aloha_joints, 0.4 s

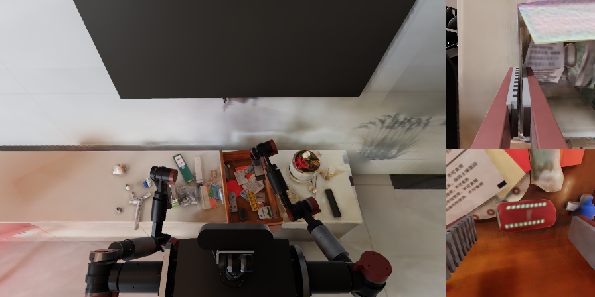R joints 158 -108 -101 -38 -11 98 -79, 550 -153 79, 25 -18 -95, 96 15 22, 70. L joints -110 -109 105 -108 16 131 -115, 384 304 71, 0 0 -100, 97 24 0, 2. Camera -102 19 1236, 57 1 -82, 0 -100 -1
[-1.919, -1.903, 1.839, -1.880, 0.279, 2.293, -2.001, 0.04, 2.762, -1.892, -1.771, -0.669, -0.195, 1.707, -1.370, 1.00]

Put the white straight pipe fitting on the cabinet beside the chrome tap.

[-1.918, -1.903, 1.840, -1.880, 0.278, 2.291, -1.998, 0.34, 2.762, -1.892, -1.771, -0.669, -0.195, 1.707, -1.370, 1.00]
